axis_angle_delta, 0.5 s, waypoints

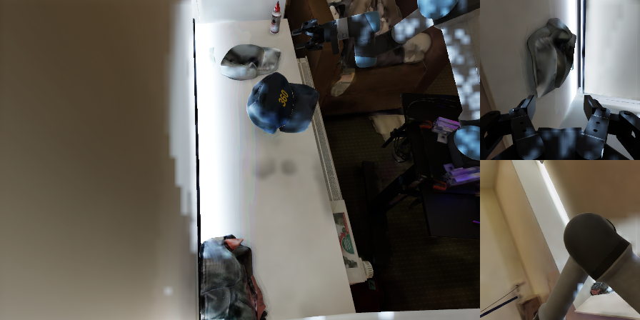R 644 -420 93, 93 -2 -37, 37 -1 93, 60. Camera 800 591 975, 3 -45 -89, -100 -8 0

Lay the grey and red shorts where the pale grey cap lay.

position: 11.4 12.1 9.1; rotation: 0.10 -0.31 0.95 2.7; gripper: 6.0
